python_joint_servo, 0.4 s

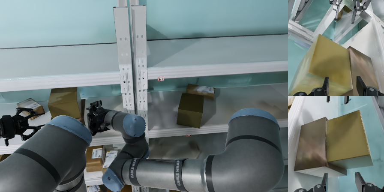R joints -25 -104 -106 11 77 -71, 479 276 158, 59 75 -31, 39 7 92, 48. L joints -18 -85 -100 -139 31 207, 438 475 159, 69 -65 -31, -54 -20 -82, 47. Camera -181 -5 696, 83 4 -55, 3 -100 -2
right.servo_j([-0.436, -1.813, -1.842, 0.189, 1.348, -1.240])
right.gripper.move(0.048)
left.servo_j([-0.311, -1.477, -1.744, -2.431, 0.535, 3.607])
left.gripper.move(0.047)

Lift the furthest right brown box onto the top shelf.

right.servo_j([-0.442, -1.840, -1.808, 0.185, 1.370, -1.265])
right.gripper.move(0.047)
left.servo_j([-0.316, -1.491, -1.732, -2.446, 0.538, 3.629])
left.gripper.move(0.046)
